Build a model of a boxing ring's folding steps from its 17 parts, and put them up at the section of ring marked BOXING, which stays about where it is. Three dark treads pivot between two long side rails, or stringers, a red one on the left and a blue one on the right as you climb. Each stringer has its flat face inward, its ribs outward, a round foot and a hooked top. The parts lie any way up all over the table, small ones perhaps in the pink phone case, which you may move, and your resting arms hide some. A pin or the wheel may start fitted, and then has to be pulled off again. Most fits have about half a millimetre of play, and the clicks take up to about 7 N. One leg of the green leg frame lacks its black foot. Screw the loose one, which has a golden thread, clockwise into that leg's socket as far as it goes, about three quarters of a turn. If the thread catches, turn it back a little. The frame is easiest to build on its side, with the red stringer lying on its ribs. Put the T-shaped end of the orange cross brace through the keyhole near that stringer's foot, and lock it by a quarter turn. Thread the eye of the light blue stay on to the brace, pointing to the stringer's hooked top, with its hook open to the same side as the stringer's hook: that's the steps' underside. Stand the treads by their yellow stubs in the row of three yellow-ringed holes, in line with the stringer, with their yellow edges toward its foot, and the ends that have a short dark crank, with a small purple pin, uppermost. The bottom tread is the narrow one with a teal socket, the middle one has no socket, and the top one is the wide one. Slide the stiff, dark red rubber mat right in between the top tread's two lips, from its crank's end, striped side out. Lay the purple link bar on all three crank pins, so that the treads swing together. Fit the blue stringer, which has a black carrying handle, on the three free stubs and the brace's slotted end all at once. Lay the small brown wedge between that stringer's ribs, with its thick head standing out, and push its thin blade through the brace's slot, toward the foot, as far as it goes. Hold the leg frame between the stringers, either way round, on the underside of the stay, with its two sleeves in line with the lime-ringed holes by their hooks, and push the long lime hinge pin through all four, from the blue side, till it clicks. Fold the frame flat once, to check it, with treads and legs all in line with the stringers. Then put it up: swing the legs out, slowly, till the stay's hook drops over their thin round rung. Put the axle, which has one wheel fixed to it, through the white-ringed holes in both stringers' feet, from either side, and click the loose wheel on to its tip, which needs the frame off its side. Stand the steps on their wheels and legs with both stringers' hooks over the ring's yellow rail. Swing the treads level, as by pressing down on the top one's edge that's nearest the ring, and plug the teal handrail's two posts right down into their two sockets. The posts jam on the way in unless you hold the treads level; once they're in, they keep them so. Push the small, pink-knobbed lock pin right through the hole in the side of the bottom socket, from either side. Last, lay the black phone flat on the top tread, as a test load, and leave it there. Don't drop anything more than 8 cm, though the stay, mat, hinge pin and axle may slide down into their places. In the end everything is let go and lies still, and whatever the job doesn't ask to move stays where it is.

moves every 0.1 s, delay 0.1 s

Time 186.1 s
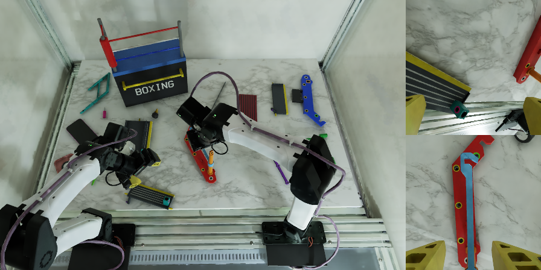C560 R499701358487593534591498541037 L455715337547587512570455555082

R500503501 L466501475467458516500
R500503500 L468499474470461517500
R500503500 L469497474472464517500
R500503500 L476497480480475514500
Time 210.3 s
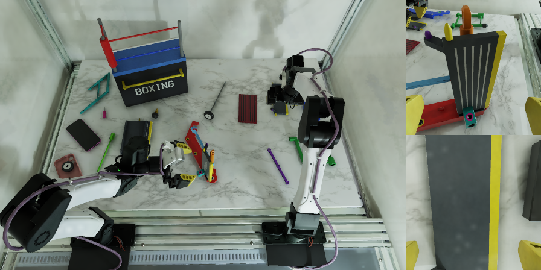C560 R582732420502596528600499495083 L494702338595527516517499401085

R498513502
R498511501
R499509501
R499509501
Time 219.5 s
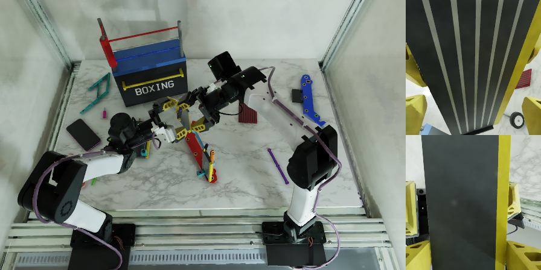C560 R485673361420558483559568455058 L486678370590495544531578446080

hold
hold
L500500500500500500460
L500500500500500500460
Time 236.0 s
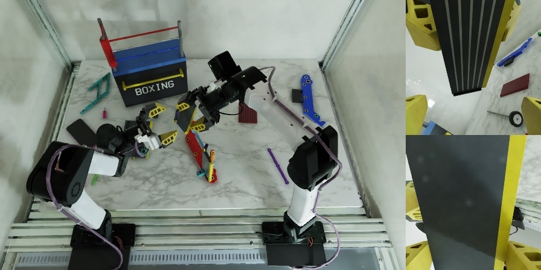C560 R485673361420558484558568456057 L477681366592485536533579448079

hold
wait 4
R504480492501498504490 L498472498504499498500
R509460485502497508490 L496444496508499496500
R507441483503498514490 L494423494510499495500
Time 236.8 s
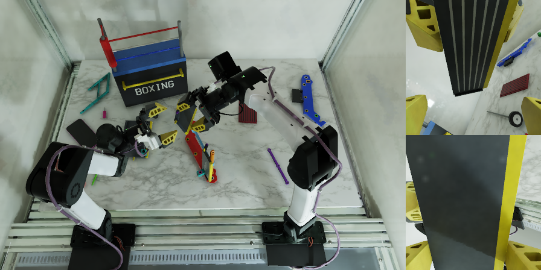C560 R485673361420559484559568455057 L477680366592485536533579448079

R504427481503498518490 L493415496512498494500
R491429483501498519490 L496446501505498496500
R479437486500499519490 L499478505
R479458492499498514490 L500497508495499500500
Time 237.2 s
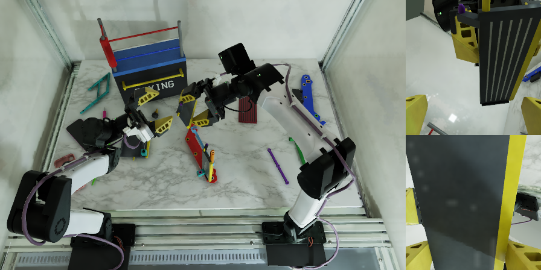C560 R487655357413547488548577458057 L475656362591474533538584461079

R484473494499498509490 L500497508496499500500
R491482496500498506490 L499494507
R494485498501498505490 L499493506
R494486497502497505490 L499492505
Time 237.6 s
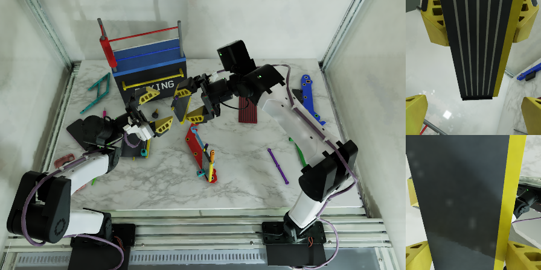C560 R484650356410542488543578455057 L475657363591476534538582457079

R494486497502497505490 L500495503
R495487497502497504490 L500497502
R496491498502498503490 L499498501
R498496499 L499498501
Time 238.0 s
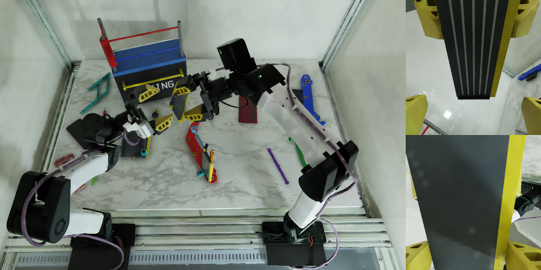C560 R483647356409539487540581457057 L475656364591476535538582457079

R499502500 L499498501
R500503501 L499498501
R500504501
R500504501
R500504501
R500504501
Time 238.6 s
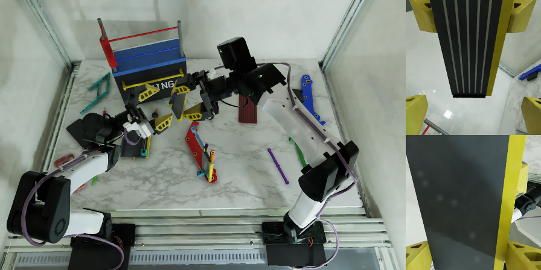C560 R482646356408538487540582458057 L475656364591476535538582457079

R500503501
R500503501
R500503501
R500503501 L509495503
R500503501 L516492506
R500503501 L517493507
R500503501 L519500507
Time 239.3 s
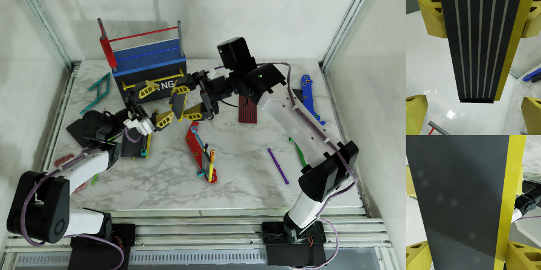C560 R482646356408538487540582458057 L477652365590474535540582459079

R500503501 L517507509
R500503501 L517507508
R500503501 L514506506
R500503501 L512505505
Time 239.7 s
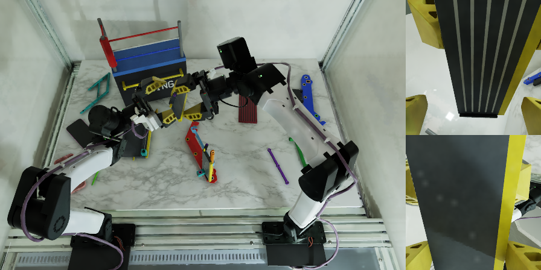C560 R482646356408538487540582458057 L481651367590474535540581458079

R500503501 L512505505
R500503501 L513506504
R500503501 L514506504
R500503500 L513506503
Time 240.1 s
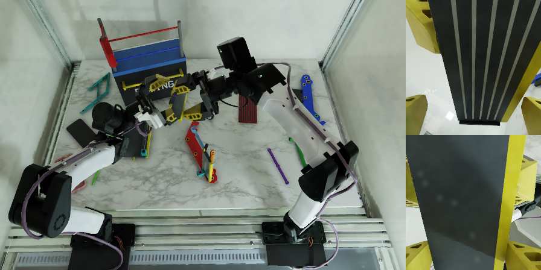C560 R482646356408538487540582458057 L483650369590474536540581458079

R500503500 L510506503
R500503501 L507506501
L506506500
L506506500
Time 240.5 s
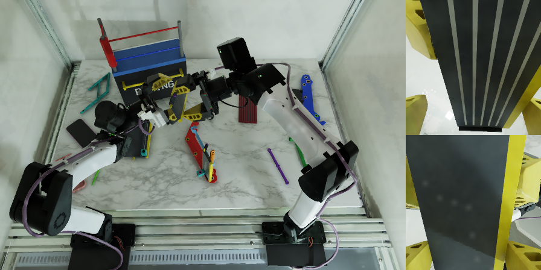C560 R482646356408538486540581458057 L485650369590474536540581458079

L506506500
L506505499
L505505499
L503503499
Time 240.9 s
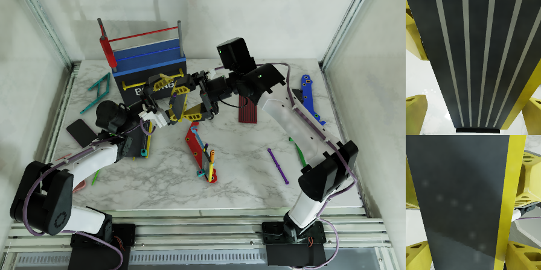C560 R482646356408538486540581457057 L485651369590475536539582458079

L501502500
hold
hold
L501500500500501500460
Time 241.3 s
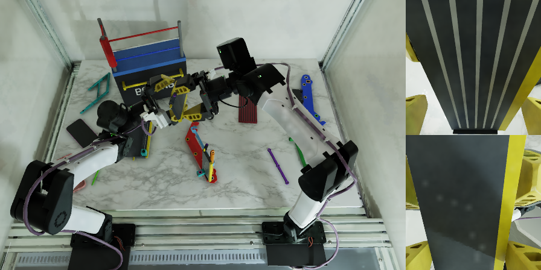C560 R482646356408538486540581457057 L486651369590476536539582458079

L501500500500501500460
L500499500501501499460
L499498499501500499460
L499498499501500499460
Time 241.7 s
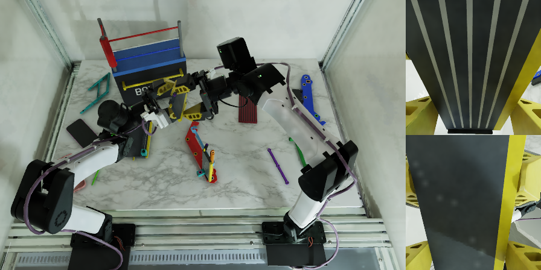C560 R482646356408538487540582458057 L486652369590476535538582458057

L499498499501500499460
L499498499
L499498499
L499498499
L499498499
L499498499
L499498499
L499498499
L499498499
L500498498
L500498498
L500498499
L499498499
L499498499
R500500499499499500516 L499498499
